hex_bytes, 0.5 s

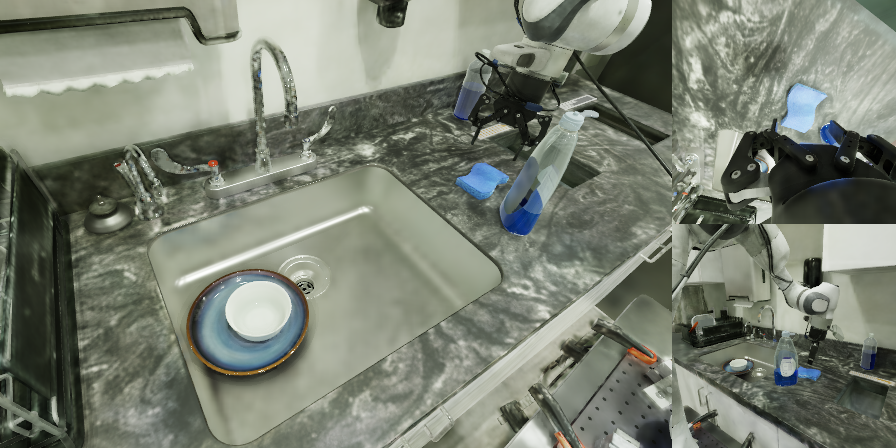R 369 403 652, -14 98 -16, 83 3 -55, 88. Camera 479, 5 70 71, 100 -7 0

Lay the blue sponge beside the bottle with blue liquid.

8058047F87F77F27FC001
